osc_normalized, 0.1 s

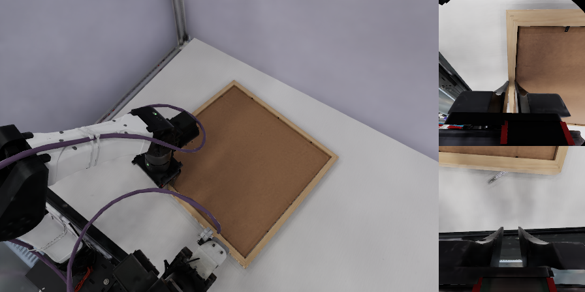R 106 61 58, 43 0 -91, -10 -99 -5, 37. L 263 250 46, -8 19 -98, 98 -15 -11, 15. Camera 137 -6 756, 37 26 -89, 57 -82 0

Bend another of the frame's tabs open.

[0.000, 0.000, 0.000, 0.000, 0.000, 0.000, 0.12, 0.001, -0.001, -0.002, 0.000, 0.000, 0.000, 1.00]
